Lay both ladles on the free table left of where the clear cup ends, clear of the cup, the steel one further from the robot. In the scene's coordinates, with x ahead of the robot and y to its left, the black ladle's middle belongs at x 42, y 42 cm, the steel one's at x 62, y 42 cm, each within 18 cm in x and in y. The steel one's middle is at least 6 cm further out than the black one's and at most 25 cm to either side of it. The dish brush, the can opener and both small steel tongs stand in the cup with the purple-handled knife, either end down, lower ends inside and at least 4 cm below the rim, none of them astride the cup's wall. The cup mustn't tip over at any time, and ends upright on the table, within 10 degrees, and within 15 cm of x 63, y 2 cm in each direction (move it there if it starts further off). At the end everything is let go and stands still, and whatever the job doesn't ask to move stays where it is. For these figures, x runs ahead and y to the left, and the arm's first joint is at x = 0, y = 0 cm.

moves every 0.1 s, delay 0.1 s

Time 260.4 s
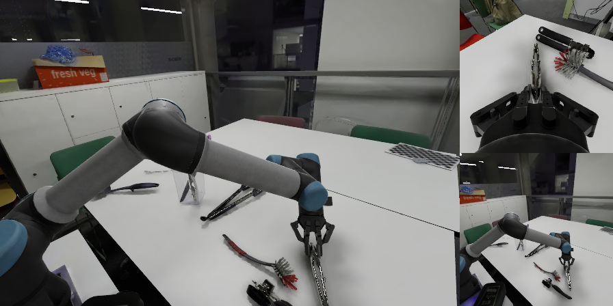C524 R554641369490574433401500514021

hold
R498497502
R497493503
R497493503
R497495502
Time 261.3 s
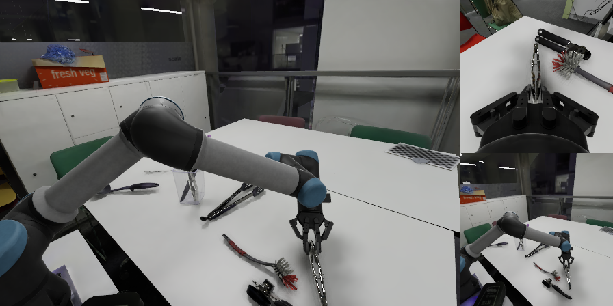C524 R553639369491574434401500514021

hold
R500494500
R500488500
R497472503500501499490
R493457507501502498490
R481446518503504495490
R470440527505506493490
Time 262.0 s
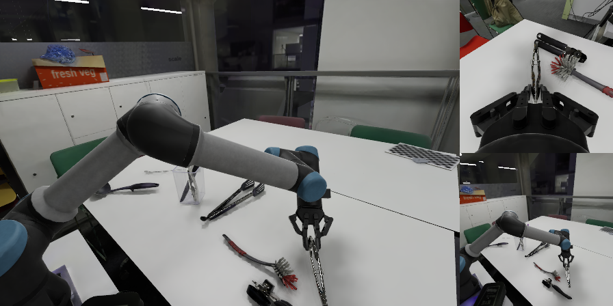C524 R552634370490574434401501515021

R455439539507509490490
R443440549508512487490
R435441555510514486490
R431441559510515485490
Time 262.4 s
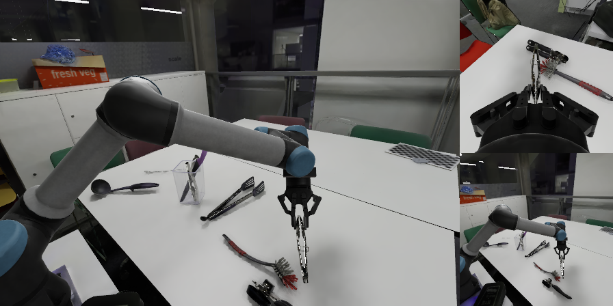C524 R543619379492578438403507522021

R428442561511515484490
R427443562511516484490
R427444563512517483490
R426445563512517482490
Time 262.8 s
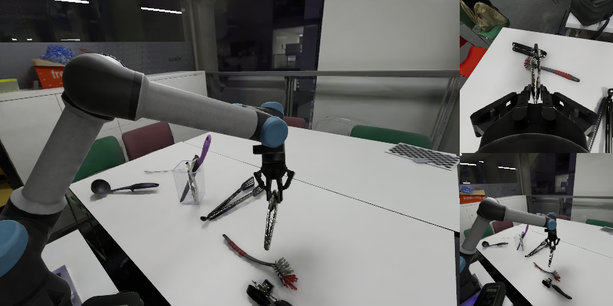C524 R526605393495584446408517535021

R426446564513518481490
R425447564514519480490
R425448565515520479490
R425449565516521478490
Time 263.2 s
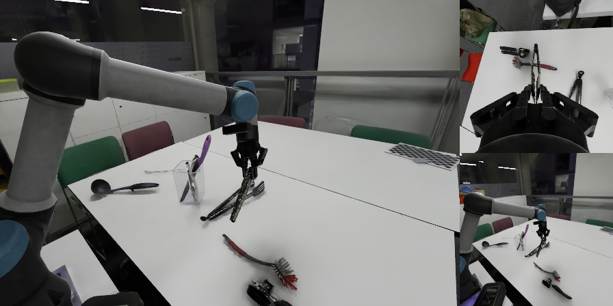C524 R509592409502589455418527550021

R425450565516522477490
R425451566516523476490
R425452566517523476490
R424452566517523476490
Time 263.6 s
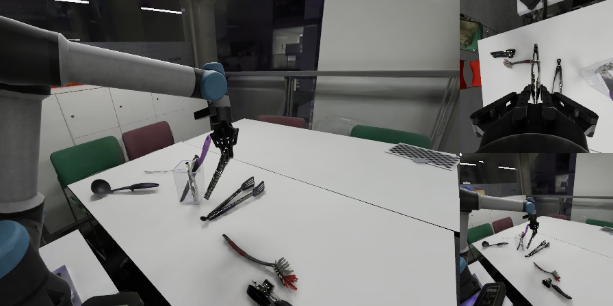C524 R491579425512593466435534568021

R424452566517523476490
R424452566517523476490
R427455563518524475490
R430458561518525474490
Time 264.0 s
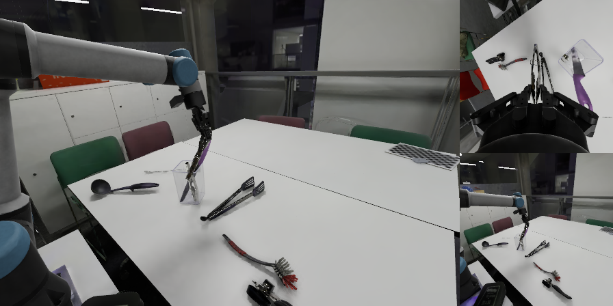C524 R472568441526593475456534583021

R437465555520527472490
R443472550521528470490
R453482542521529470490
R462490535521529469490
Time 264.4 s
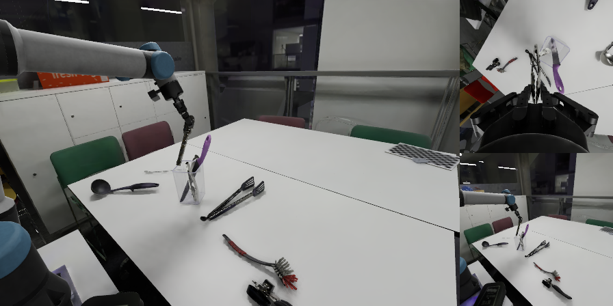C524 R457559455542589482484528595021

R472497526519526472490
R480502519518523475490
R486504513514518481490
R491506509510513486490
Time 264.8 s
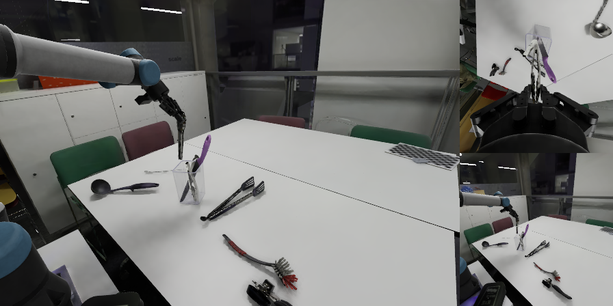C524 R449557462559579484510512599021

R495505506506509491490
R498505504503505495490
R500504503501503497490
R500504502
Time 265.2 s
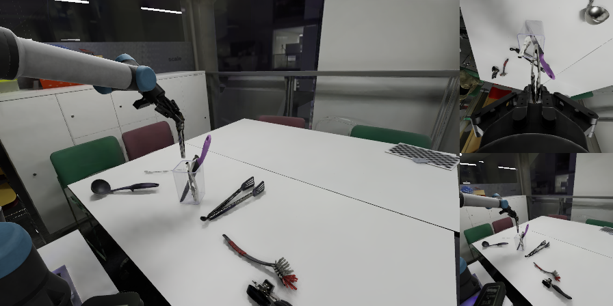C524 R447557463564575484520504598021

R501504502
R501504501
R501503501
R501502501
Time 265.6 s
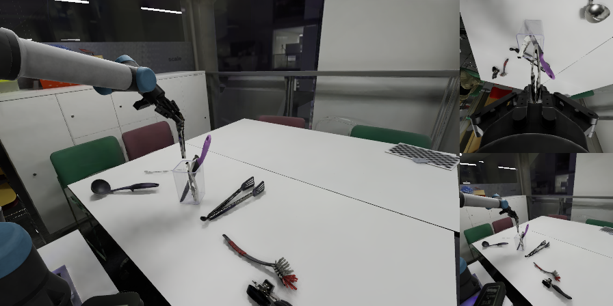C524 R447558463565574483521504598021

hold
hold
hold
hold
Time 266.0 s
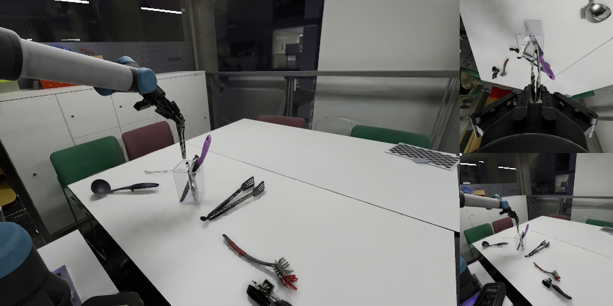C524 R447559464565574483521504598021

hold
R501501499502500501490
R503504497
R504513495503499502490
R505522493504499502490
R503532493504499502490
R501540495503499502490
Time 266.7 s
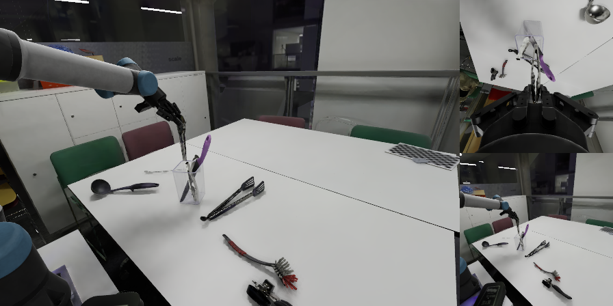C524 R448562463564575485520502598021

R498546496
R496551498
R495555498
R495558499
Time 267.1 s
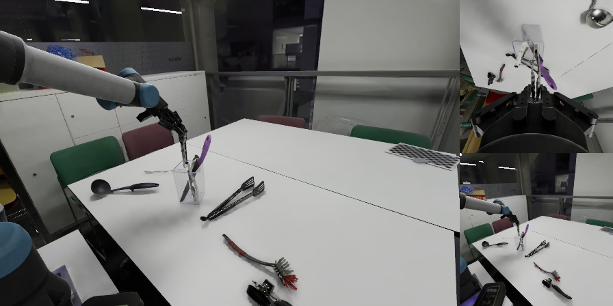C524 R448572462563576487519500598021

R494559499
R494558499
R494554499
R494550499
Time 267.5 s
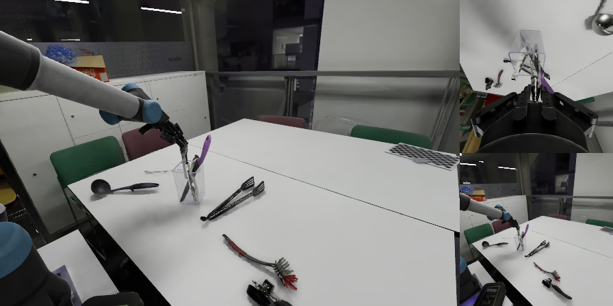C524 R447585463563576487519500598021

R495541499
R496534499
R497525499
R498518499
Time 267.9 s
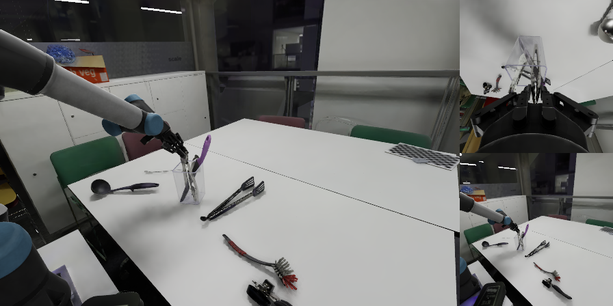C524 R446595463563576487519500598021

R498512499
R499508499
R499505499
R499503499
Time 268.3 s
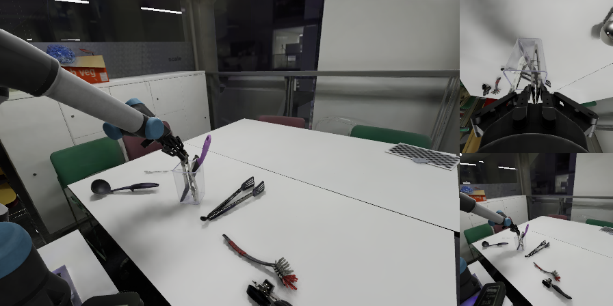C524 R446598463563576487519500598021

R499503499
R499502499
R499502499
hold
hold
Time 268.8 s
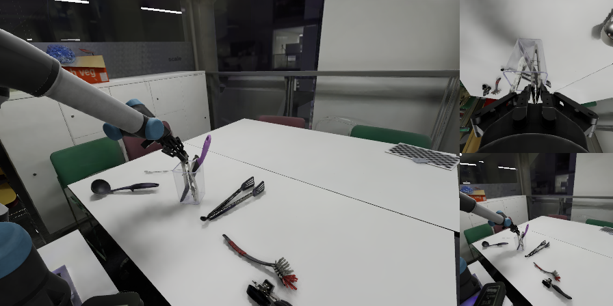C524 R445599463563576487519501598021

hold
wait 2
R500499500500500500515
R500498500500500500515
R500499500500500500515
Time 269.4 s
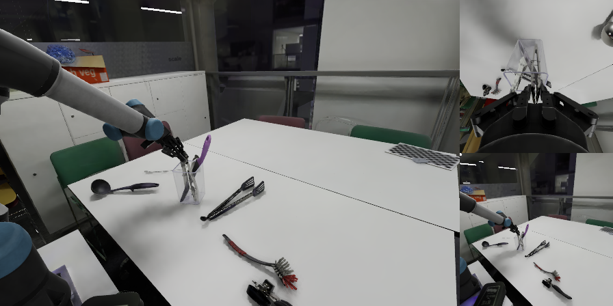C524 R445599462563576487519501598021

R500499500500500500515
R496494501500500500513
R493489502
R489478500501501501500
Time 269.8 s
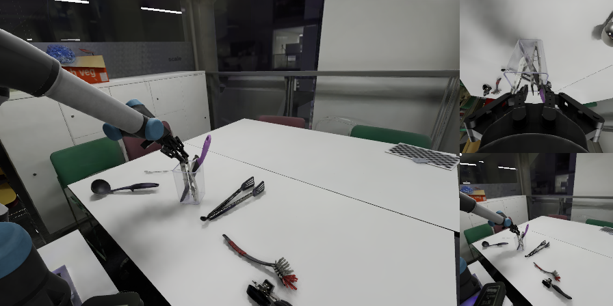C524 R445599462563576487519501598036

R486468498
R494463486503502505504
R503461474504503508500
R521468456506505514500
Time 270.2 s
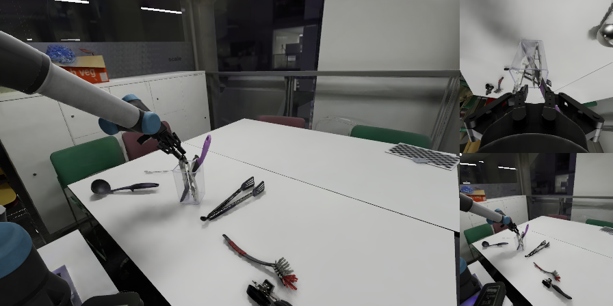C524 R442593461562578487520501598035

R537475441508507518500
R549486429509508521500
R556495422510508522500
R560506419510508523500
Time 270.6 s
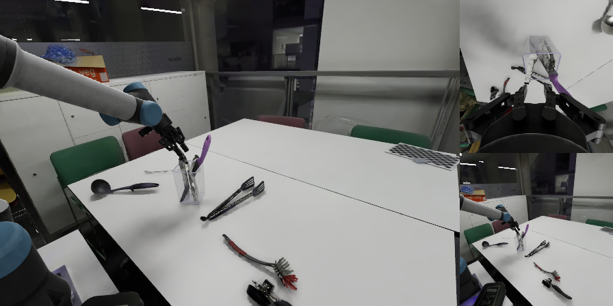C524 R450587449550586488525498597040

R561514418510508523500
R561524418510508523500
R561531418511508523500
R561537418511508523500
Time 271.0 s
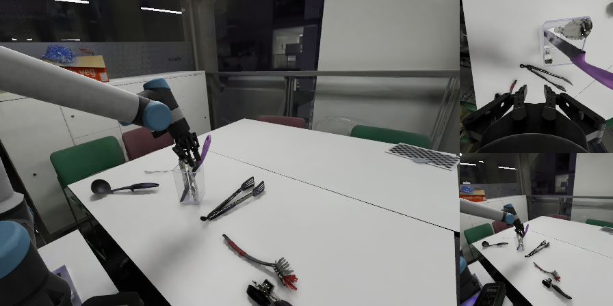C524 R465590429532595493533497595040

R561541418511508523500
R561543418511508523500
R561545419510509523500
R561545419510509523500
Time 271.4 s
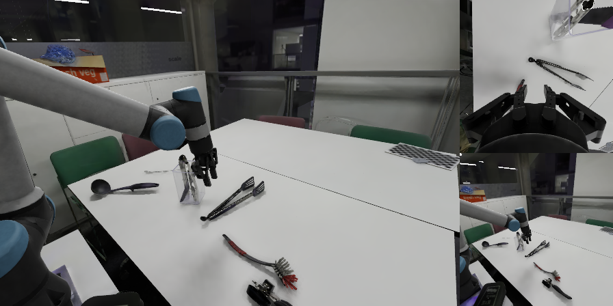C524 R479599410513599499540495592040

R562545419510509523500
R562545419510509523500
R562545419511508523500
R559543422510508522500
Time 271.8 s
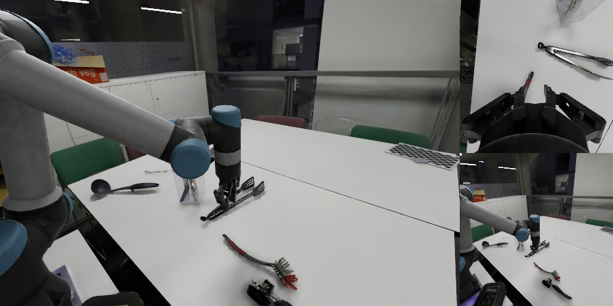C524 R494610391493600507547497588040

R556541426510507521500
R549535435508507518500
R543530444507506515500
R532523457506505511500
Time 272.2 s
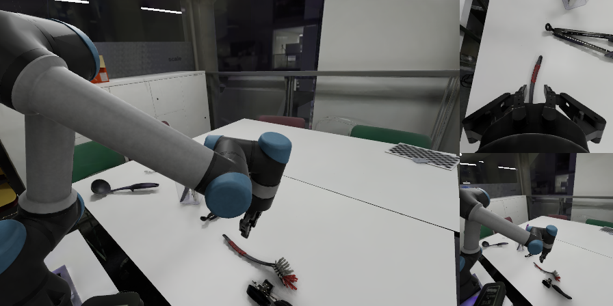C524 R507620373477596516553499585040

R524517468504503508500
R516511480503502505500
R510507488502501503500
R506504494
